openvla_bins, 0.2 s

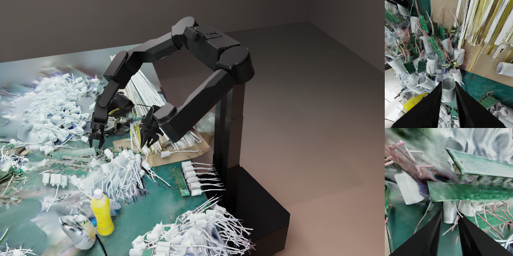R -470 114 1947, -17 98 4, -95 -16 -27, 29. L -216 83 1844, -38 89 23, 81 21 54, 25. Base. Camera 1217, 0 -83 -56

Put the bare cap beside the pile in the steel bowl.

130 128 128 130 129 127 48 128 128 128 128 128 128 53 128 128 128
